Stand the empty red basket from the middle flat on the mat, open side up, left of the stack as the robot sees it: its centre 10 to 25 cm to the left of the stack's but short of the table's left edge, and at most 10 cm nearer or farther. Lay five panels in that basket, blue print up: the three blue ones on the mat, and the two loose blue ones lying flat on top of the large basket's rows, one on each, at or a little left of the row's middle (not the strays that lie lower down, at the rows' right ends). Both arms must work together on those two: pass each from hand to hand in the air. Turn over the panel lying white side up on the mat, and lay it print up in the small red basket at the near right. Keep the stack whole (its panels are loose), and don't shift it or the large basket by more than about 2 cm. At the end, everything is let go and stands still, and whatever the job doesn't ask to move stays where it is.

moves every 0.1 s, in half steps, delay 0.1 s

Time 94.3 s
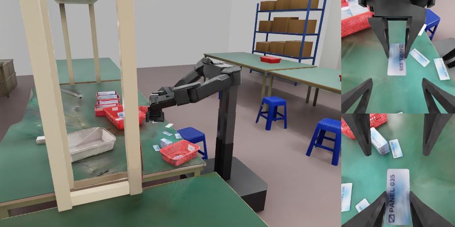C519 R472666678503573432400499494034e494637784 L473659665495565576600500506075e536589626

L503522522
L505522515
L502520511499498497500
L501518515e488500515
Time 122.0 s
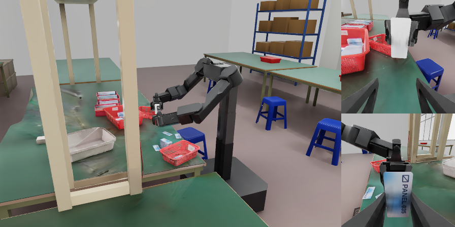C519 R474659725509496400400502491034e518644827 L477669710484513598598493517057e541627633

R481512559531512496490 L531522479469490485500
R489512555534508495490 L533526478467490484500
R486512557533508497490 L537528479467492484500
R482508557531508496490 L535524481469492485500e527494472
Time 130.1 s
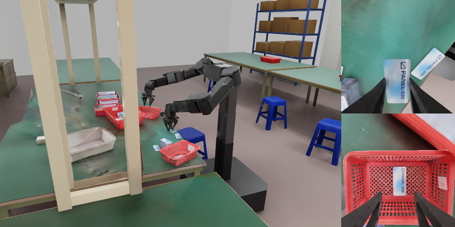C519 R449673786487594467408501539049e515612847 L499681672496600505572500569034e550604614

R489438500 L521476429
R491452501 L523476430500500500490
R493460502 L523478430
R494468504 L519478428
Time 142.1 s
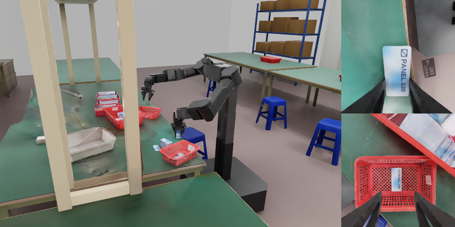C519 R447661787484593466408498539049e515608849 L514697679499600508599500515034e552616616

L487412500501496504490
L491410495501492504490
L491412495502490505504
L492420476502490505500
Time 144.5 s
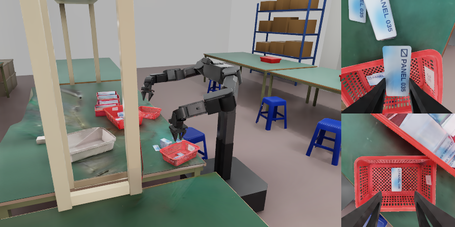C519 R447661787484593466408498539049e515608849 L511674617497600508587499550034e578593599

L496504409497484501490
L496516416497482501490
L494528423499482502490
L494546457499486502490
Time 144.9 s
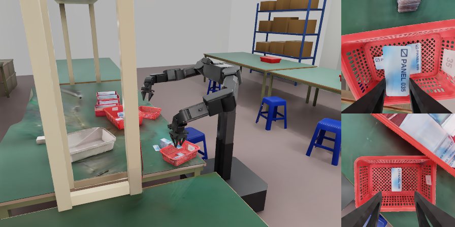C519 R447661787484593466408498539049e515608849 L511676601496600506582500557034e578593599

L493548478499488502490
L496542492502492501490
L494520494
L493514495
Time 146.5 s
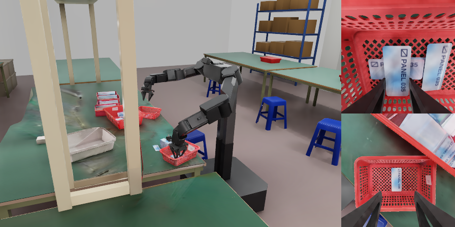C519 R447661787484593466408498539049e515608849 L511694595495600506575500566034e573603601

hold
hold
hold
hold
L499498502502500501516
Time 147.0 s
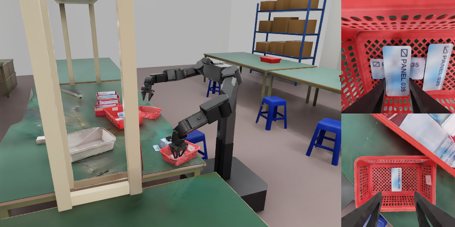C519 R447661787484593466408498539049e515608849 L510693595494600506575500566034e573603601

L499498502500500500516
L497472497500490500513
L495446496502480501500
L490428499503478503500
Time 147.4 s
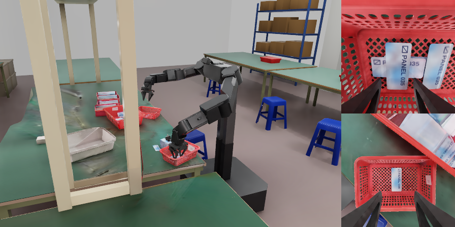C519 R447661787484593466408498539049e515608849 L510693595496600505573500569048e573603601

L489418490499474504500
L476426508499472504540
L467438533501472503540
L460458552503476503538
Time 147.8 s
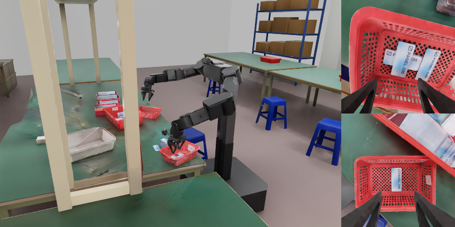C519 R447661787484593466408498539049e515608849 L507680595495600504554500584071e577599599

L456468558501478504518
L453480566501480503508
L448486579505484504500
L449490577505482504500
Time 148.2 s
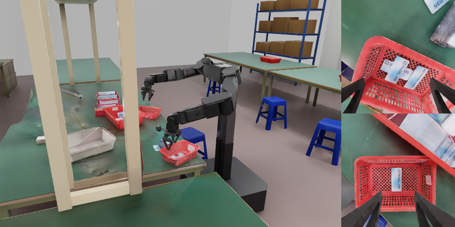C519 R447661787484593466408498539049e515608849 L501676602494600501537501593098e576599600

L455490571504482501500
L460496571504482499500
L458498574504482499500
L458500574504482499500
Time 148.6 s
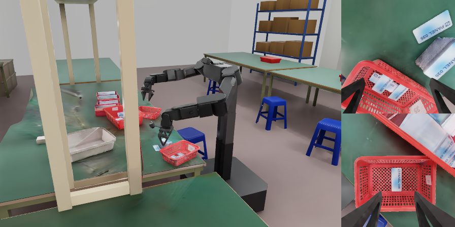C519 R447661787484593466408498539049e515608849 L490675614493600500519501598099e568602603

L457498572504482501500
L460502571504480501500
L462508569504478499500
L466524564504474499500
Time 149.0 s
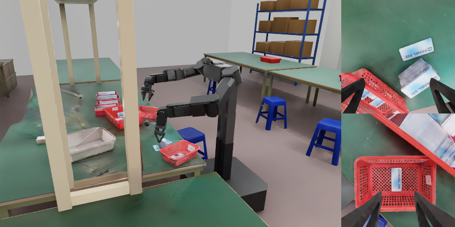C519 R447661787484593466408498539049e515608849 L482675625492600499502501600099e559605609

L466536558503472499500e447518541
L482548534503474497500e460518535
L496550511499480496500
L503546497499482496500
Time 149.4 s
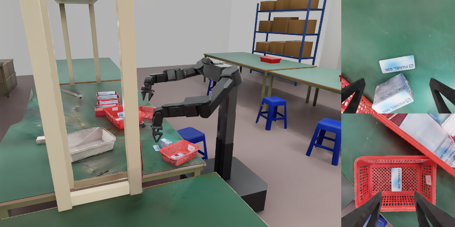C519 R447661787484593466408498539049e515608849 L475681636491600499484499599099e551610616

L510536497499490496500
L505526504501492498500
L501520503503492499500
L506524502503494497500
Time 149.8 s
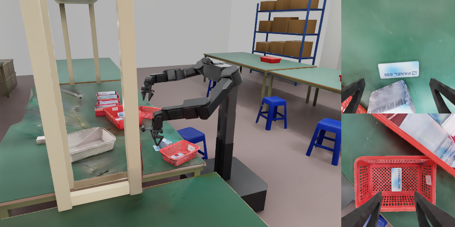C519 R447661787484593466408498539049e515608849 L475687635492600498476500597099e549613618

L504522501503494499500
L502518501503492499500
L501516503503492499500
L501516504503494499500
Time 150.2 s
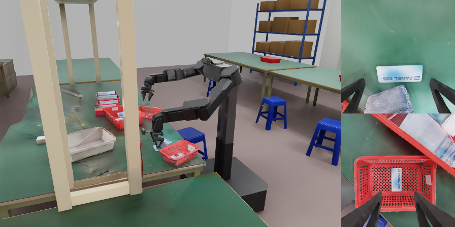C519 R447661787484593466408498539049e515608849 L476691635493600497471500596099e549615619

L502514505
L501508503
hold
hold
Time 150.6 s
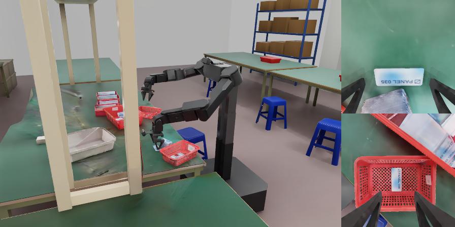C519 R447661787484593466408498539049e515608849 L476693635493600497470500595099e549616620

hold
hold
hold
hold
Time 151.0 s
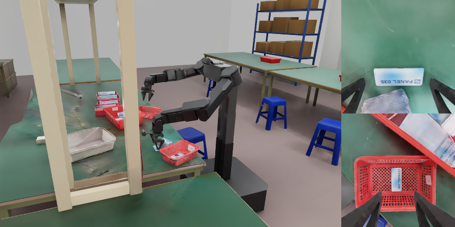C519 R447661787484593466408498539049e515608849 L476693635493600498469500595099e548617620

L501506503500498500500
L502514505
L504514506
L505516504
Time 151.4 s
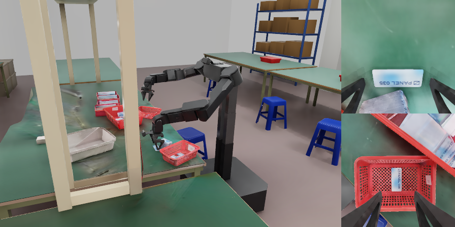C519 R447661787484593466408498539049e515608849 L476694635493600498469500595099e548617620

L500514500
L501516498
L502514501
L504510501
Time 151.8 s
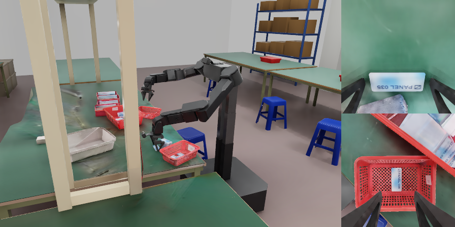C519 R447661787484593466408498539049e515608849 L476697636493600498468500595099e548618621

L502508501
L504510501
L504508501
L504510501
L504510499
L504508499
L506510502
L506510500
L506508500
L506510500
L506512500497500497500
L506510500499500497478
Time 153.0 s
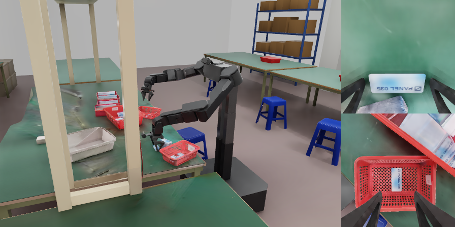C519 R447661787484593466408498539049e515608849 L476697635493600498468500595099e548619621

L504510501499500497478
L507506505499502497487
L507506505
L505506504
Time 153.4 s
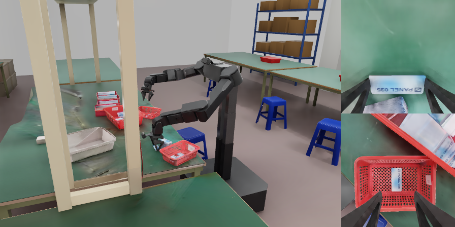C519 R447661787484593466408498539049e515608849 L475697635493600498467500594081e548619621

L504506506
L505506504499502497506
L505506504
L505506504
L505506504
L505506504
L505506504
L505506504
L505506504
L491484497
L477462487
L469438480497508501500
L466420477497512503500
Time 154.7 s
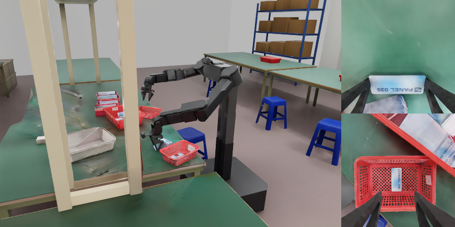C519 R447661787484593466408498539049e515608849 L474695635495600499469499595081e547617622

L480416478497518503500
L494422481495522502500
L515428469495528502500
L526430469497532503500
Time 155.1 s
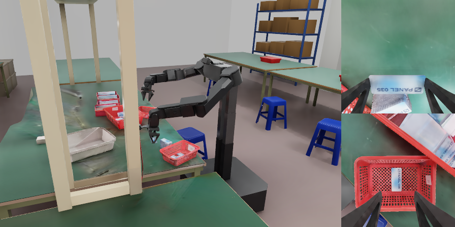C519 R447661787484593466408498539049e515608849 L471681634494600501482498598081e547609619

L543448456496532501500
L554464451496532501500
L561482448496528501500
L563490448496526501500e560464458
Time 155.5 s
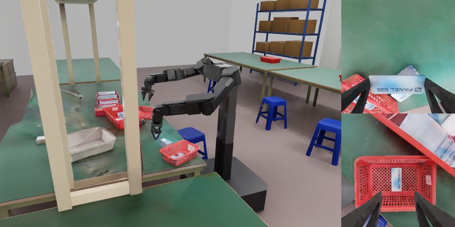C519 R447661787484593466408498539049e515608849 L478673628493600503505497600081e555603611

L563494448496526501500e557464461
L565494449496526501500
L565496449497524501500
L567498450496524501500
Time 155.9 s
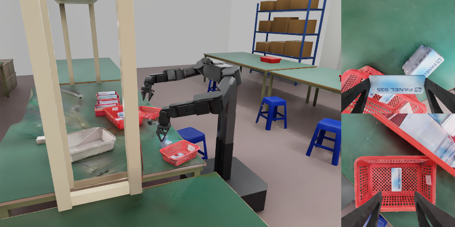C519 R447661787484593466408498539049e515608849 L489673620493600504523497597081e565599604

L566500447494524500500
L567502450496524499500
L567508450496522499500
L568514448496522499500
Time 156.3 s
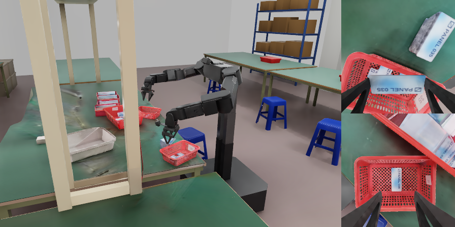C519 R447661787484593466408498539049e515608849 L500673613492600506541498591081e575596600

L564526453496520499500
L559542453495516496500
L547556464496508494500
L531556473496502494500
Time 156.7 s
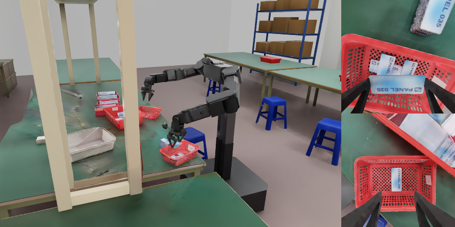C519 R447661787484593466408498539049e515608849 L508678607491599507554499584081e581595598

L522546480495502496500
L515528486
L510524497
L505526498
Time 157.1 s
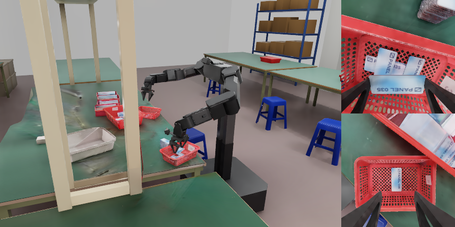C519 R447661787484593466408498539049e515608849 L511685604492599506554500584081e581598598

L508530496
L510526495
L509522493
L508522494
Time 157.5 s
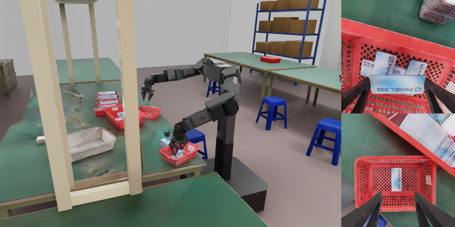C519 R447661787484593466408498539049e515608849 L511689604491599506554500584081e580600598

L510522495
L510520495
L508514494
L508508496
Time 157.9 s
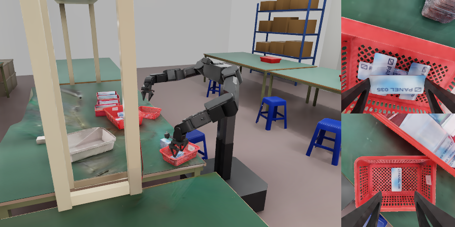C519 R447661787484593466408498539049e515608849 L511691604492599506554500584081e579601599

L508506496
L508506496
L508506496
L508506496
L505504498
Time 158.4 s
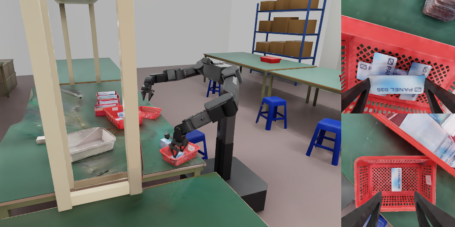C519 R447661787484593466408498539049e515608849 L511692604492600505554500584081e579601599

hold
hold
hold
hold
L500498500500500500516
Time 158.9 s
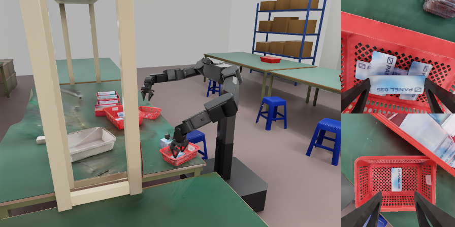C519 R447661787484593466408498539049e515608849 L512692603493600505554500584081e579601599

L500496500500500500516
L498468499502500501511
L497440497
L490416499
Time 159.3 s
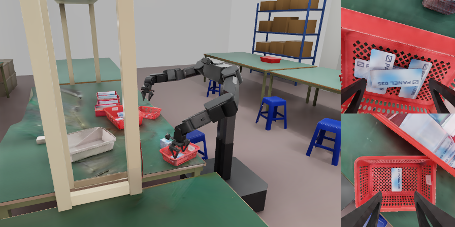C519 R447661787484593466408498539049e515608849 L513691604495600504555499584096e579600599

L489408490
L490410492
L489410496
L489410496502498507500
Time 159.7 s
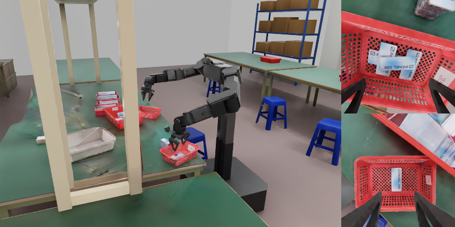C519 R447661787484593466408498539049e515608849 L512677603496600504555499584096e582594597

L489410496502498507500
L491438497
L492466497
L500486500
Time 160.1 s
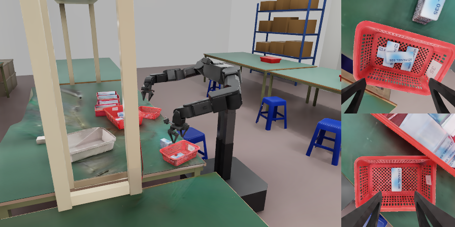C519 R447661787484593466408498539049e515608849 L511666602494600504555500584096e585589596

L500488500
L500488500
L499490497
L499492497
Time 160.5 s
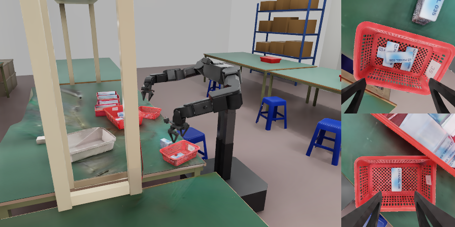C519 R447661787484593466408498539049e515608849 L511665602494600505554500584096e586589596

L498494499
L498496499
hold
hold
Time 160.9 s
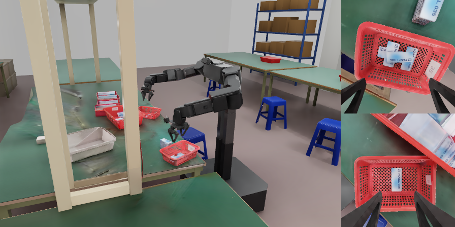C519 R447661787484593466408498539049e515608849 L511664602493600505554500584096e586589596

hold
hold
hold
hold
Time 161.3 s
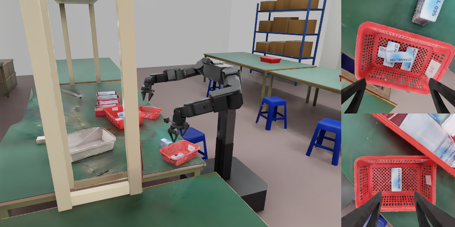C519 R447661787484593466408498539049e515608849 L511664602493600505554500584096e586589596

hold
hold
hold
hold
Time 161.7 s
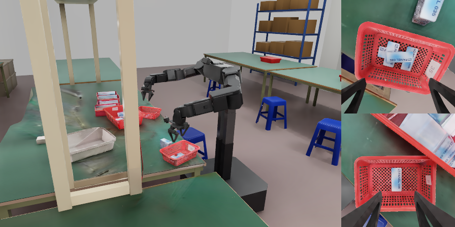C519 R447661787484593466408498539049e515608849 L511664602493600505554500584096e586589596

hold
hold
hold
hold
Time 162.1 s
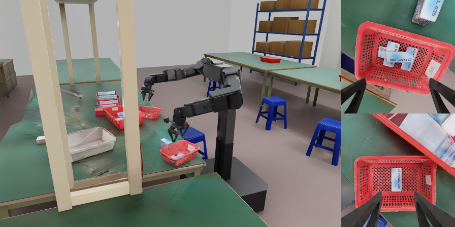C519 R447661787484593466408498539049e515608849 L511664602493600505554500584096e586589596

done
